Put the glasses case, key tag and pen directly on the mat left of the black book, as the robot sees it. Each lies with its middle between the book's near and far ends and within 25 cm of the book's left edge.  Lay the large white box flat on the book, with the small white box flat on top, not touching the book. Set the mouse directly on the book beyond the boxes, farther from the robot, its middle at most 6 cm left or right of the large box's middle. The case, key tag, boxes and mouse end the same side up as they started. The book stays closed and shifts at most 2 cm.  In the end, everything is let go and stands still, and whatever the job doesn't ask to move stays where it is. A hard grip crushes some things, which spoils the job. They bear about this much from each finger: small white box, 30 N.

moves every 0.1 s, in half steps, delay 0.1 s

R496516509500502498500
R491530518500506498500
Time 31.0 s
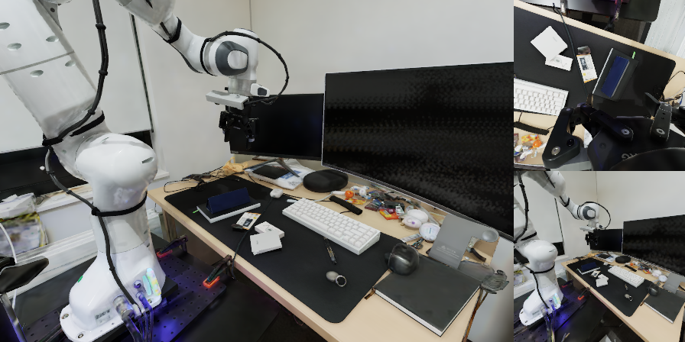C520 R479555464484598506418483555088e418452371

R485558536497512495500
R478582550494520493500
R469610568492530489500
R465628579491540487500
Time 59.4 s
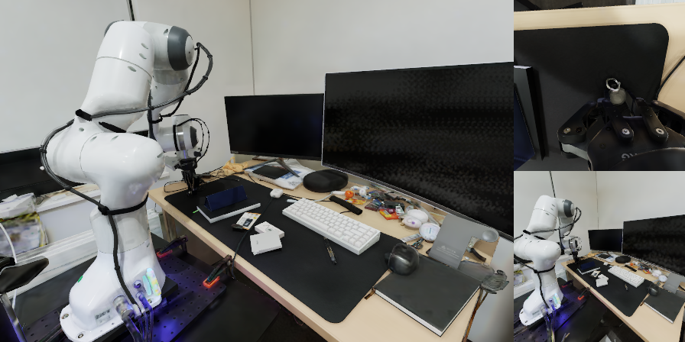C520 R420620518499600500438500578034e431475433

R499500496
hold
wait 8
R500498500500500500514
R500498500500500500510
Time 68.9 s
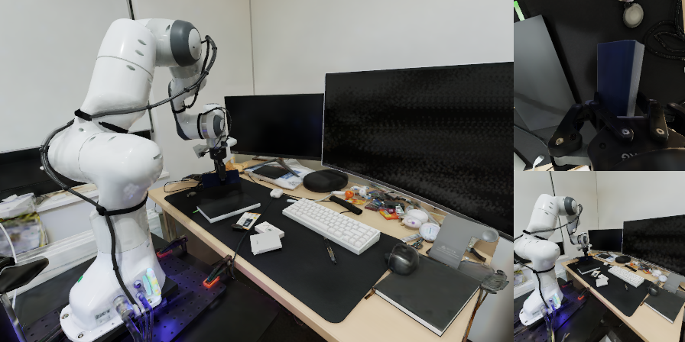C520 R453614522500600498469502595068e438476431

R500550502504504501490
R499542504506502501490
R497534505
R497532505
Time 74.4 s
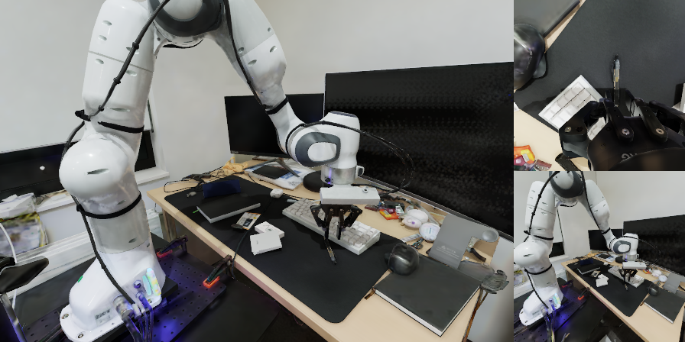C520 R549612409497600498400497507030e464467390

R504512501503494493500
R504508501503494493500
R504506501503494493500
R502508502503494495500
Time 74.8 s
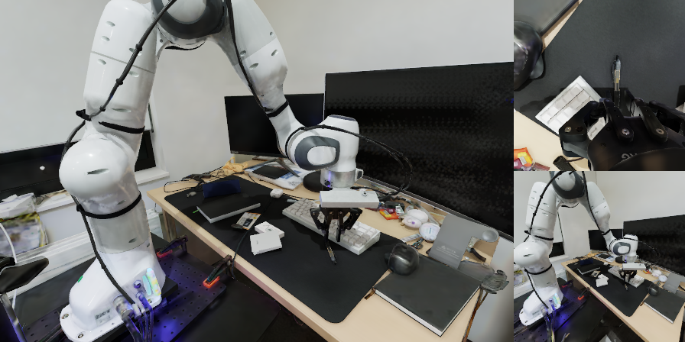C520 R549612409498600499400498506030e465468391

R500508500503496495500
R500506498
R501504496
hold
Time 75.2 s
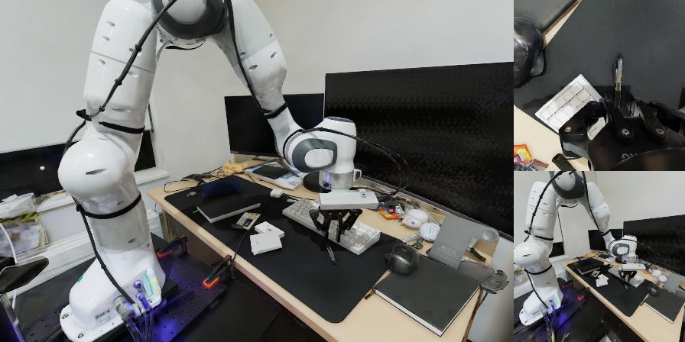C520 R549613409500600500400500504030e465468390

hold
hold
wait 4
R495512497500496500500
R488524492500494500500
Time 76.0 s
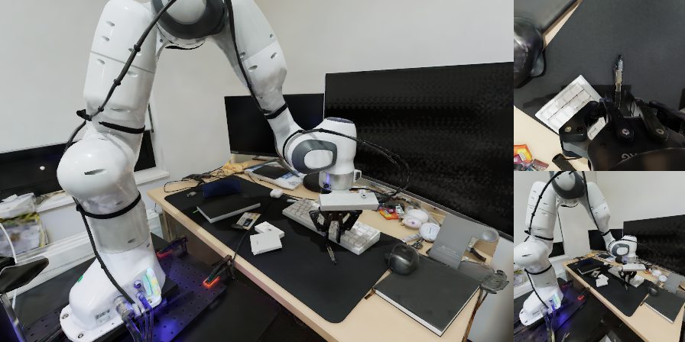C520 R549613409500600500400500504030e466468390

R486534491
R486538493
R491534496
R495528497
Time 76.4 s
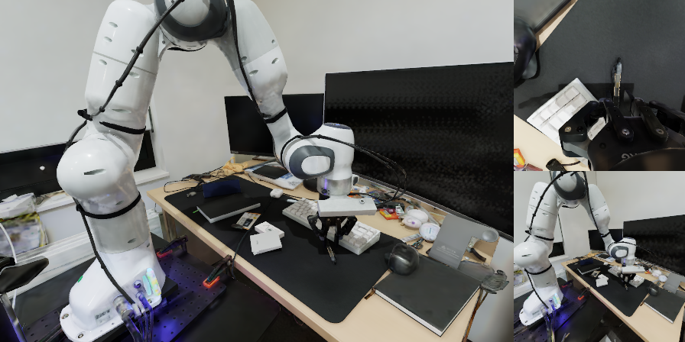C520 R547619408500600500400500502030e467469390

R498518498
R500510498
R500504500
hold
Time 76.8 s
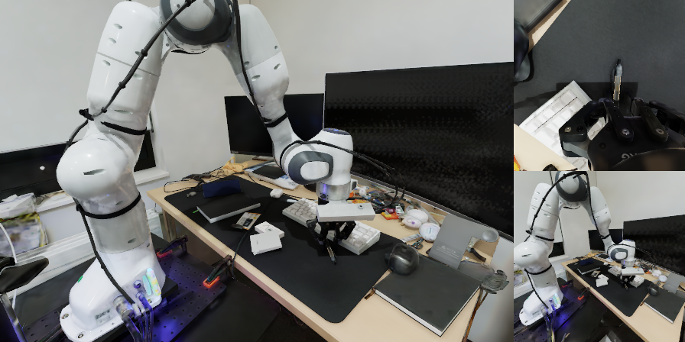C520 R547620408500600500400500502030e468470390

hold
R500502500500498500470
R500500500500498500470
R500500500498500500473
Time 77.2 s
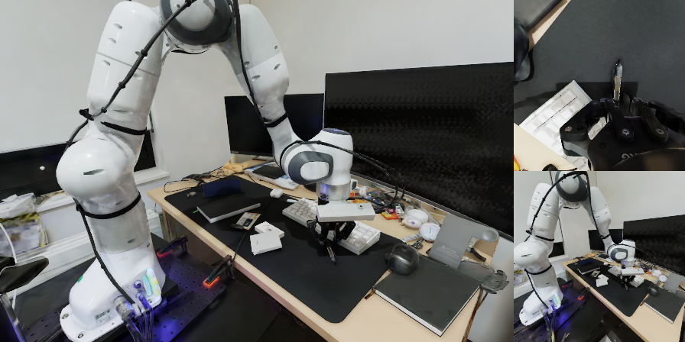C520 R547620408500600500400500501017e468470390

R500500500498500500483
R500500500498500500490
R500500500498500500490
R500480500498500500490
R500460500
R489424508498504500490
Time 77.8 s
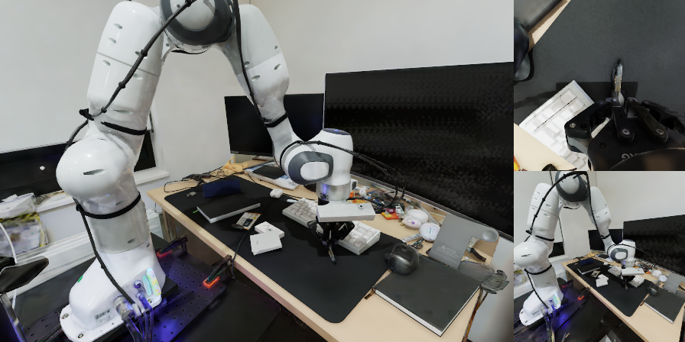C520 R547620408500600500400500501010e467469390

R480388514498508502490
R439374543498516502490
R404372571498522500490
R362406594496528503490
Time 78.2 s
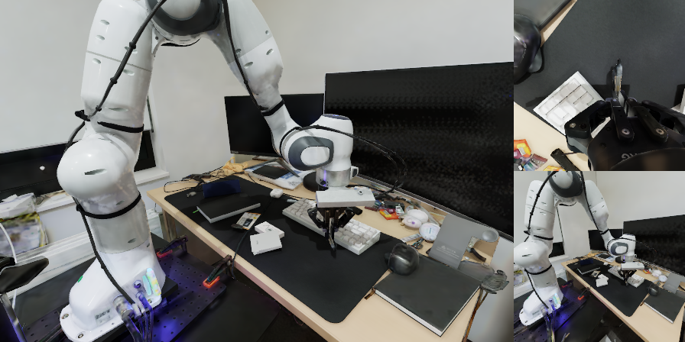C520 R546607414501600501400501506010e459465390

R337440603496532503490
R330466604496536503490
R331480600496538503490
R340484598496540499490
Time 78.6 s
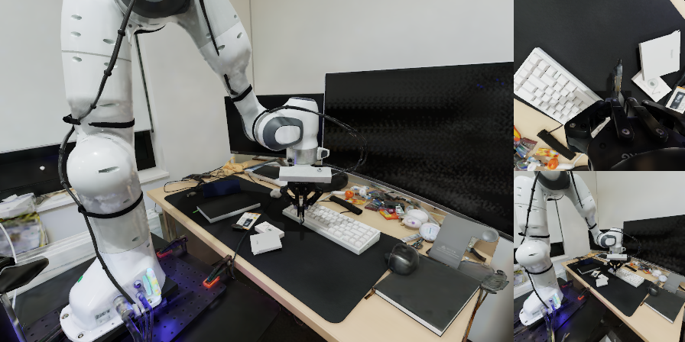C520 R523601433498600501403498522010e446458391

R349484598497542496490
R353484600497544496490
R353484600499546496490
R355484601499548496490
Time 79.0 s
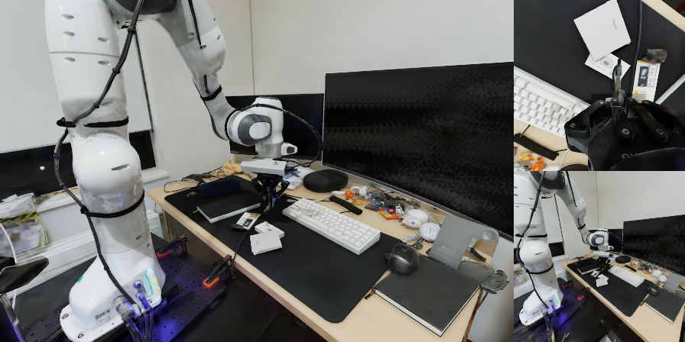C520 R498601452497600500410498545010e437456393

R359484600499548494490
R361486600497548495490
R364486602497546496490
R364488603499546496490
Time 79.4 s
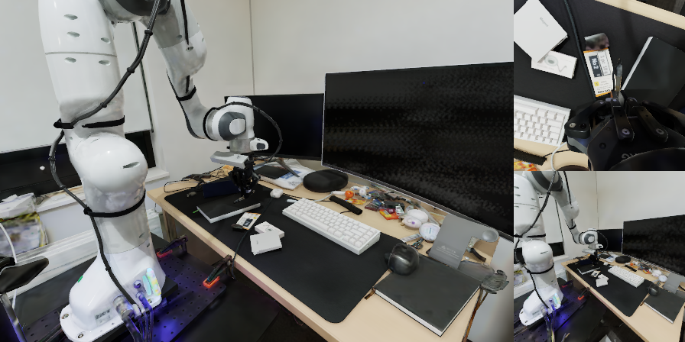C520 R478601468498600500421498561010e432455395

R367488607499546496490
R370490612497544496490
R369496617498542498490
R369504617496538499490
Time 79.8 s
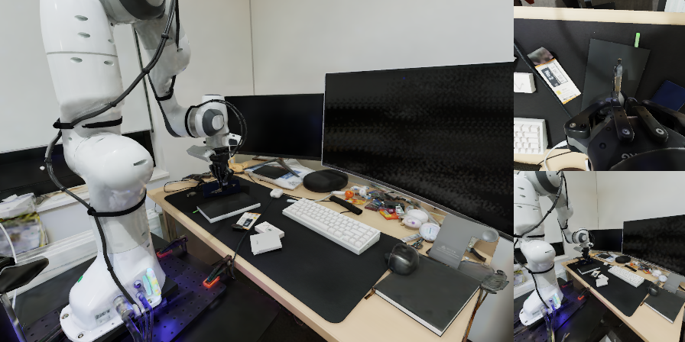C520 R456599484500600503436498577010e429456400

R369512617494536501490
R386538589492532502490
R401562563492528502490
R441582522492522500490
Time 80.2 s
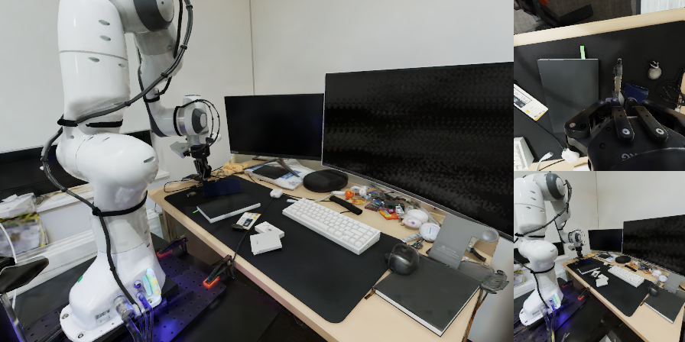C520 R434603499499600502449497586010e430460410

R473588495494518499490
R497578486495512497490
R509566484497508496490
R510550488497504496490
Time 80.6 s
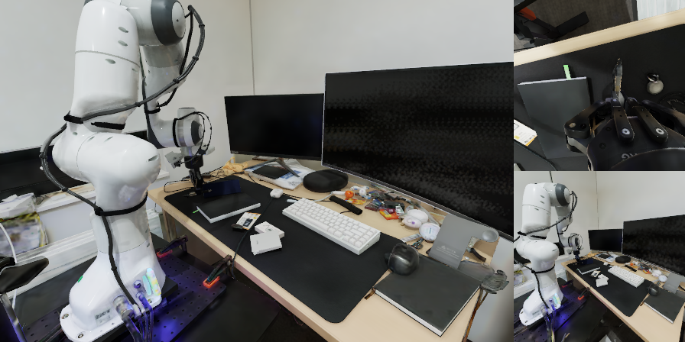C520 R432614497498600500454499589010e433464417

R506538489
R504528491
R505522493
R505514495
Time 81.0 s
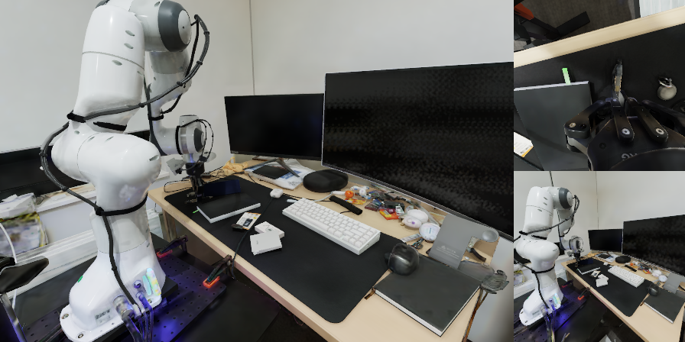C520 R432618496498600500454499589010e434466420

R505508497
R505504497
R505502497
R505502497
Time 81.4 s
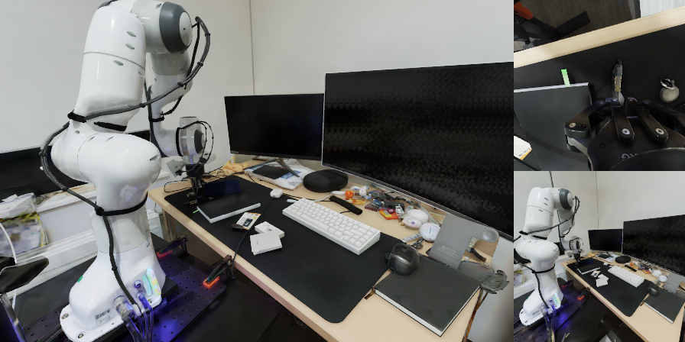C520 R432619496498600500454499589010e434467421

R505502497
R504502497
hold
hold
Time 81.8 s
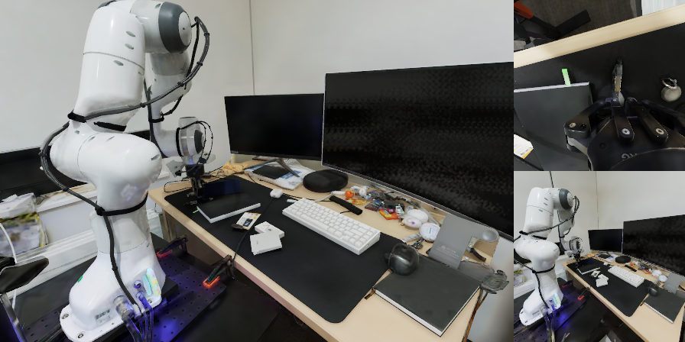C520 R432620496499600499454500589010e434467421

hold
hold
R502500500500500500514
R502498500500500500512
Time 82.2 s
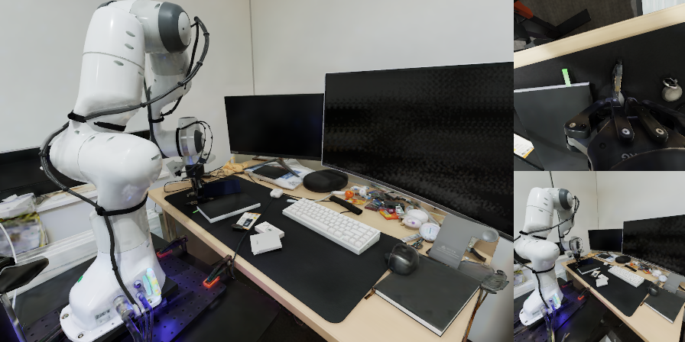C520 R432620496500600499455500589015e434467421

R500498500500500500511
hold
hold
hold
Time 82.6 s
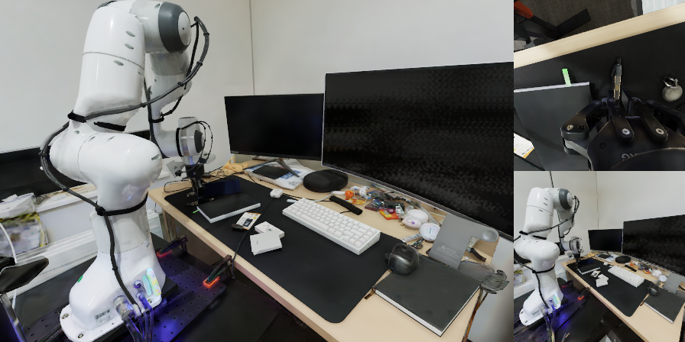C520 R432620496500600499455500589021e433466421

hold
R500480500
R500460500
R508424490500502500540
R516392476500502500540
R550386435498504500540
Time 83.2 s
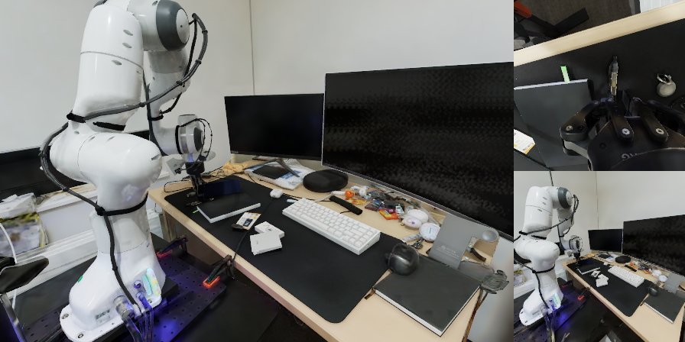C520 R434612497500600501456499590039e431463414

R583394395496506501540
R608426359496510501540
R621454342496512501535
R622476336496514501526
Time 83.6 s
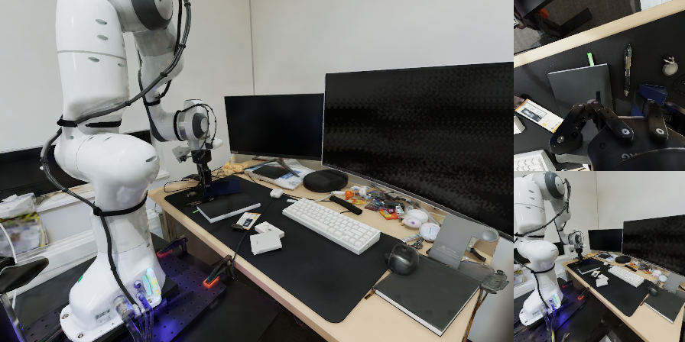C520 R447602485500600501461499592072e428457402

R620486341498516500516
R618488347500518502506
R617488353502518502500
R618488357502518502500
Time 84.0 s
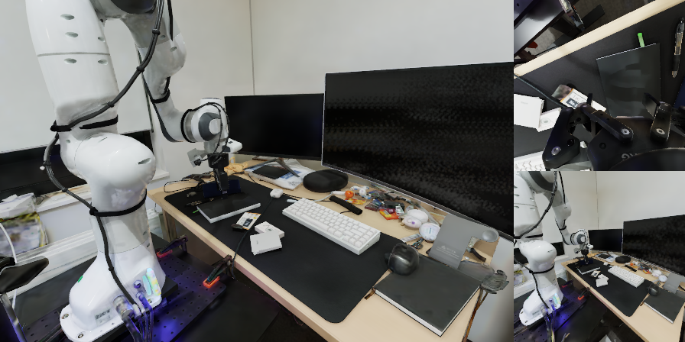C520 R469602459500600499472501596088e427454390

R618490359502520502500
R619490361504518499500
R619492363504518499500
R619498361502516500500
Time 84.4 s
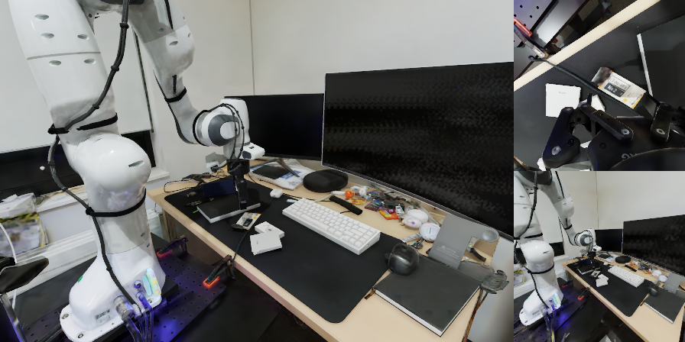C520 R488601439499600500484500599088e428453384

R616504360502514500500
R583530377502510500500
R552558393500508500500
R511578426
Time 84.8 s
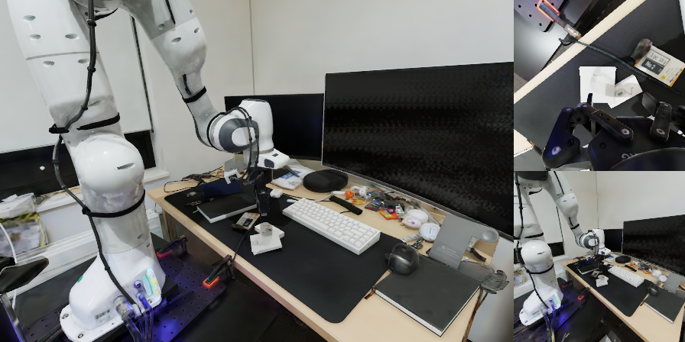C520 R500603422500600501491499600088e431453383

R484586452
R480576473
R484562483
R494540489
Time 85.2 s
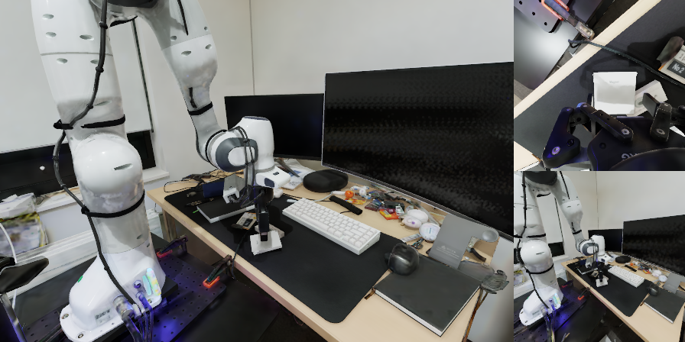C520 R497614417500600500492500600088e439455387

R501522494
R504512497
R504504497
R504504499
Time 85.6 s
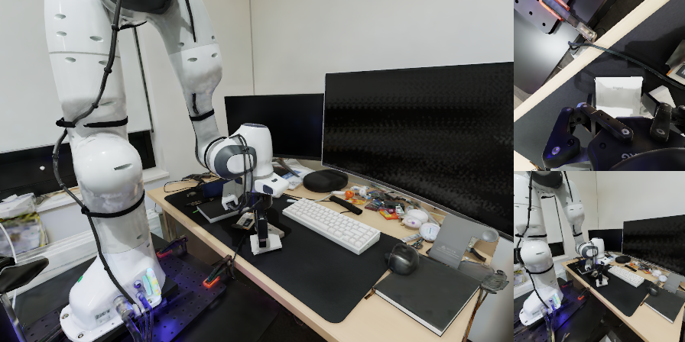C520 R497616416500600500492500600088e441456389

R504504497
R504504497
R504504497
hold
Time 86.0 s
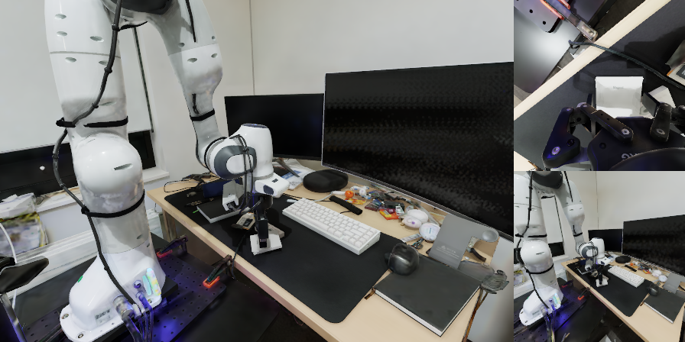C520 R497616416499600500491500600088e441456389

hold
hold
hold
hold
